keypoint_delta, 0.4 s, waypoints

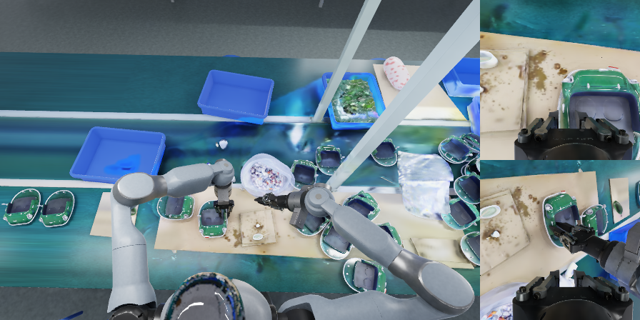R 87 998 338, -62 74 26, -71 -67 22, 20. L -60 1181 319, 0 94 -34, -100 -2 -7, 25. Camera 1233, 1 88 47, 100 -1 0

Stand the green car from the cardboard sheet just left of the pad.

R501501501494494501501500498 L499480510498500499506500501
